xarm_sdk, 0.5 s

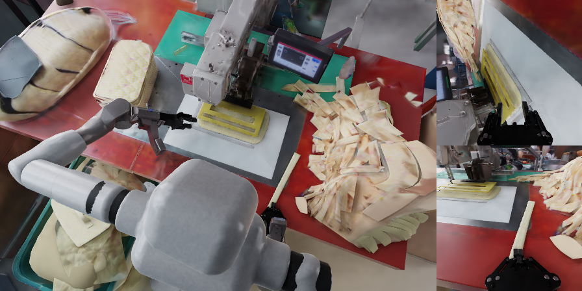R 206 -181 11, 93 14 -35, 15 -99 0, 0. L 394 216 55, 39 -75 -53, -33 42 -84, 39. Camera -20 -46 1050, 34 12 -93, 34 -94 0
right.set_servo_cartesian([205.8, -181.3, 11.0, 179.6, -69.7, 8.9])
right.set_gripper_position(0)
left.set_servo_cartesian([393.7, 215.6, 55.3, -122.2, -4.8, -149.7])
left.set_gripper_position(474)

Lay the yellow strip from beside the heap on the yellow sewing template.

right.set_servo_cartesian([174.3, -190.2, 5.1, 179.8, -68.9, 13.8])
left.set_servo_cartesian([393.6, 215.8, 55.0, -122.1, -4.8, -149.7])
left.set_gripper_position(489)
